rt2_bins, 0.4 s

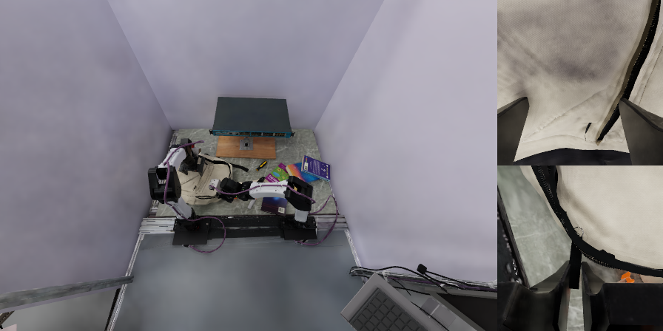R 136 130 78, 16 66 -73, 97 -26 -2, 9. L 298 324 82, 14 -4 -99, -10 -99 2, 88. Camera -180 12 975, 51 -3 -86, -2 -100 3

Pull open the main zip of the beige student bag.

0 160 110 127 126 123 127 255 128 128 128 128 128 128 0
